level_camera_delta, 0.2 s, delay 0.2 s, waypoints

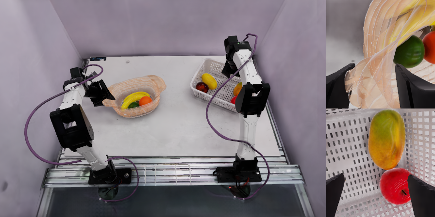R 381 809 665, 49 84 23, 76 -28 -58, 79. L -305 831 544, 35 82 44, 83 -49 25, 51. Camera 949, -2 86 51, 100 2 0

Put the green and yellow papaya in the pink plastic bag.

R522506510502502492499 L500500500500500499460
